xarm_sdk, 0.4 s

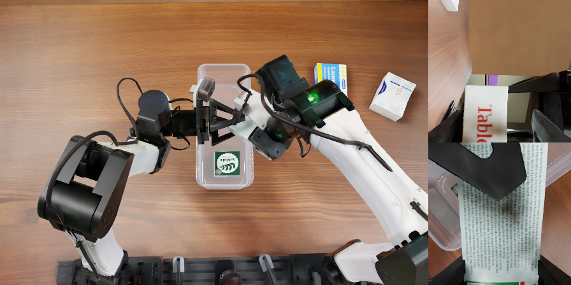R 270 -83 186, 12 20 -97, 79 -62 -3, 49. L 305 -31 184, 0 -100 -1, 4 -1 100, 51. Camera 31 27 911, 30 0 -95, -2 -100 0
right.set_servo_cartesian([269.7, -82.9, 185.6, -178.4, -13.2, 51.4])
right.set_gripper_position(440)
left.set_servo_cartesian([305.1, -31.4, 184.5, 90.4, 2.1, 0.2])
left.set_gripper_position(460)

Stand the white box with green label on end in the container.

right.set_servo_cartesian([271.9, -81.9, 194.2, -179.3, -14.6, 51.7])
right.set_gripper_position(400)
left.set_gripper_position(346)
